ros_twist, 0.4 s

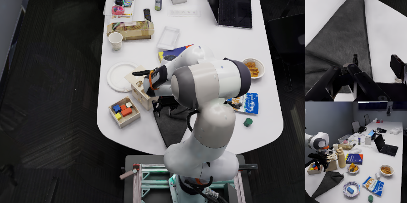R 333 104 152, -35 5 -93, -20 97 13, 55. Camera -234 173 1378, 46 -1 -89, 0 -100 1

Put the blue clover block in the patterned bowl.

twist: {linear: {x: 0.074, y: 0.282, z: 0.000}, angular: {x: 0.00, y: -0.34, z: 0.43}}
gripper: {position: 0.055}
